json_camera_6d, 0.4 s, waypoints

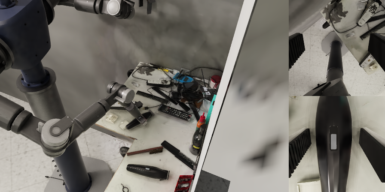R -18 118 1322, 32 44 84, 62 57 -54, 61. L 3 -435 1316, -2 70 72, 49 63 -60, 75. Camera 1057, 0 -69 -72
{"right": {"position": [-0.018, 0.118, 1.322], "rotation": [0.716, -0.692, 0.093, 0.621, 0.569, -0.540], "gripper": 0.061}, "left": {"position": [0.003, -0.435, 1.316], "rotation": [0.872, -0.340, 0.352, 0.489, 0.631, -0.602], "gripper": 0.075}}

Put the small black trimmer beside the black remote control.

{"right": {"position": [-0.018, 0.117, 1.322], "rotation": [0.714, -0.694, 0.093, 0.622, 0.567, -0.540], "gripper": 0.052}, "left": {"position": [0.003, -0.435, 1.316], "rotation": [0.873, -0.340, 0.351, 0.488, 0.633, -0.601], "gripper": 0.075}}
